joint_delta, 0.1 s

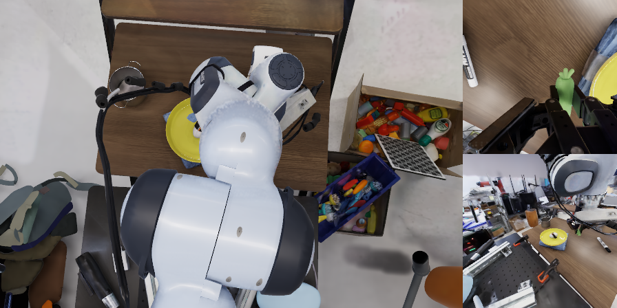R joints -17 28 7 -126 26 160 -81, 571 -82 96, 15 17 -97, -73 68 0, 20. Camera 209 -75 1169, 20 3 -98, 8 -100 -1

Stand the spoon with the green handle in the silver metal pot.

R500502501504500500499481
